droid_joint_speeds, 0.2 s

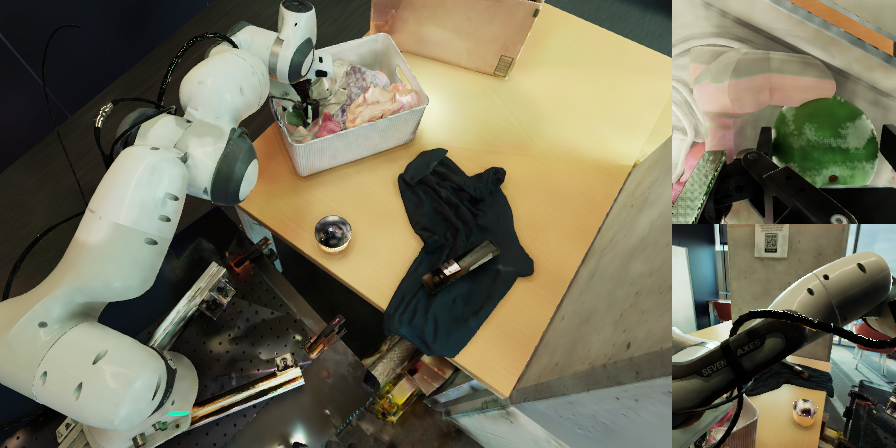R joints 28 71 6 -50 -3 117 23, 648 405 52, -10 2 -100, -14 99 3, 80. Camera 204 -289 1013, 29 34 -90, 76 -65 0

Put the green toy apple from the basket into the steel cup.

[0.01, 0.19, 0.00, 0.35, 0.00, -0.16, -0.02, 0.10]
